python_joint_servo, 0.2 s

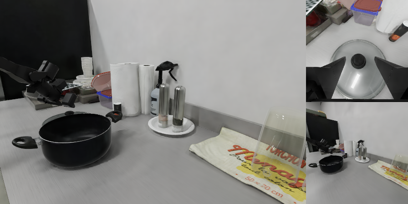R joints 28 141 107 -11 0 0, 560 292 101, 63 33 -71, 46 -89 0, 74. Camera 281 -610 404, 66 69 -31, 73 -68 3
arm.servo_j([0.481, 2.456, 1.873, -0.199, 0.004, 0.000])
arm.gripper.move(0.074)

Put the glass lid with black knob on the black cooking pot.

arm.servo_j([0.487, 2.530, 1.918, -0.160, 0.002, 0.008])
arm.gripper.move(0.071)
